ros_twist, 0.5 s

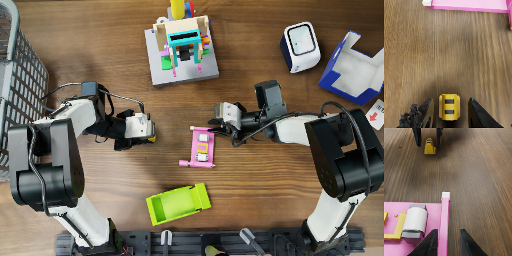R 311 -20 30, 7 87 -49, 100 -8 1, 20. L 288 161 24, -1 -70 -71, -100 3 -1, 30. Camera 44 41 903, 29 0 -96, -2 -100 0

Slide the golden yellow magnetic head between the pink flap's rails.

right_twist: {linear: {x: -0.001, y: -0.001, z: 0.000}, angular: {x: -0.01, y: 0.00, z: -0.01}}
right_gripper: {position: 0.020}
left_twist: {linear: {x: 0.000, y: 0.001, z: 0.000}, angular: {x: 0.00, y: 0.00, z: 0.01}}
left_gripper: {position: 0.030}
